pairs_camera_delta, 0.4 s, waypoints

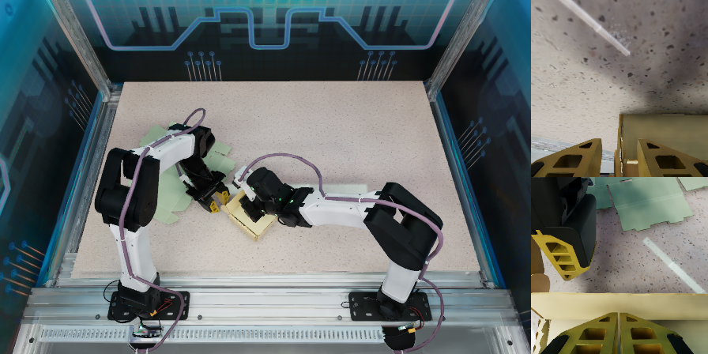R -54 59 980, -53 -5 84, 65 -66 37, 0. L -129 81 995, 38 74 56, 67 -63 38, 23. Camera 946, 0 -50 -86

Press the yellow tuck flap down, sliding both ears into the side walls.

R: position x=+0 y=+0 z=+0 | L: position x=+14 y=+9 z=-3 rotation rx=+0.1 ry=-0.3 rz=-0.1 grip=+1
